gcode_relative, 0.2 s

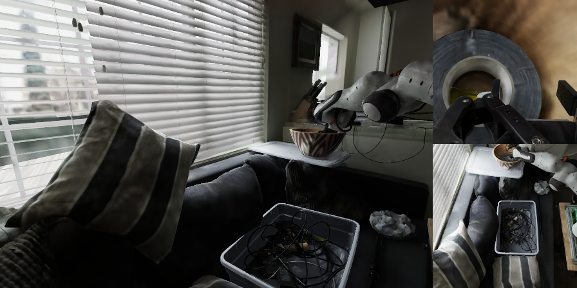R 598 -711 122, 45 -44 -78, -50 -84 19, 66. Camera 211 690 392, 66 -72 -21, -74 -67 -3

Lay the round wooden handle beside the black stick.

G91 G1 X-9.3 Y10.4 Z45.2 A0.0 B0.0 C0.0 S65.7
